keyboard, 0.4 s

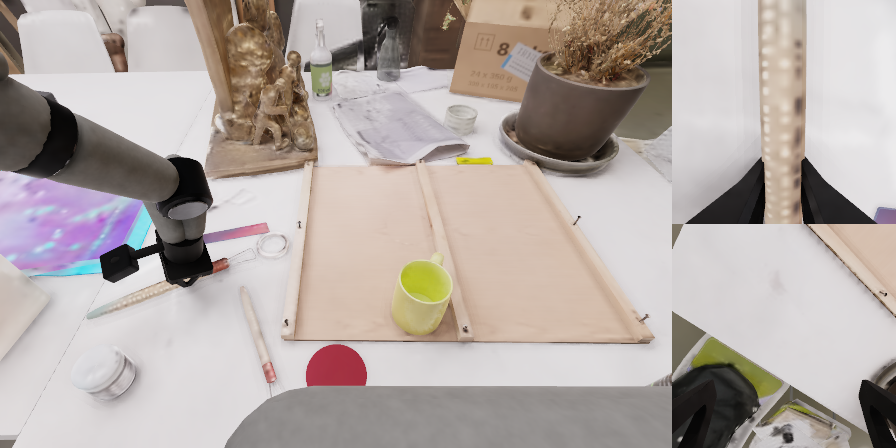R 581 194 311, 0 100 0, -64 0 77, 89. L -274 488 342, -31 95 5, -47 -20 86, 20. Base. Camera 503, -1 72 69, 100 1 0

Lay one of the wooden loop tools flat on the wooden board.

L> r7 s1 x20
